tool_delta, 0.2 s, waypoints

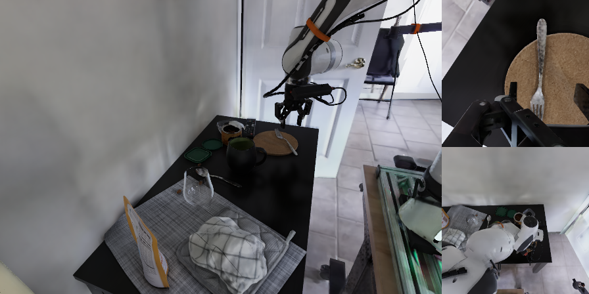R 256 448 833, 0 100 -1, -96 0 -27, 66. Camera 545, -2 54 84, 100 3 0

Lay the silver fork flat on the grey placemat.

R493504546500499500466
